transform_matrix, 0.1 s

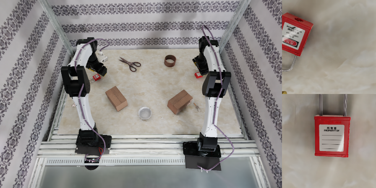R 508 -318 90, 14 -13 -98, -91 -40 -8, 67. L 411 347 119, 3 1 -100, -41 -91 -3, 67. Camera -193 -7 925, 50 6 -87, 9 -100 -2
right matrix: 0.382 -0.913 0.143 0.508 -0.908 -0.400 -0.127 -0.318 0.173 -0.082 -0.982 0.090; gripper: 0.067
left matrix: 0.910 -0.413 0.032 0.411 -0.414 -0.910 0.013 0.347 0.024 -0.025 -0.999 0.119; gripper: 0.067

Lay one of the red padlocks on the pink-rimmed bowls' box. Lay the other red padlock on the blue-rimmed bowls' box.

right matrix: 0.369 -0.920 0.130 0.509 -0.908 -0.387 -0.162 -0.326 0.200 -0.058 -0.978 0.083; gripper: 0.068
left matrix: 0.803 -0.595 -0.025 0.424 -0.595 -0.804 0.012 0.367 -0.027 0.005 -1.000 0.095; gripper: 0.068
